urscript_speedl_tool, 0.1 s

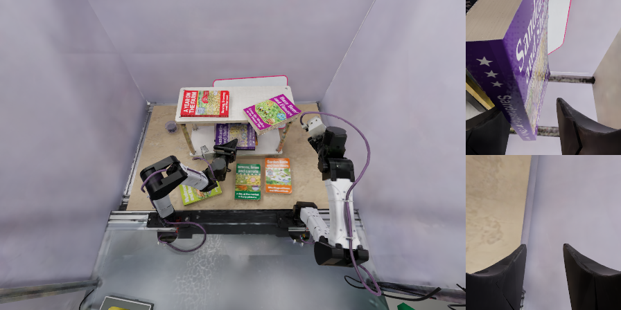R 388 655 419, 34 51 79, 71 -69 14, 40. L 2 780 501, 17 6 98, 0 -100 6, 48. Camera 952, -1 87 49, 100 1 0

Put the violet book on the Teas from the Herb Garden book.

speedl(in_tool([-0.027, -0.065, 0.019, 0.02, -0.21, 0.49]), a=5) # right
rq_move(141) # right
speedl(in_tool([-0.023, 0.049, -0.112, 0.00, 0.00, 0.00]), a=5) # left
rq_move(114) # left
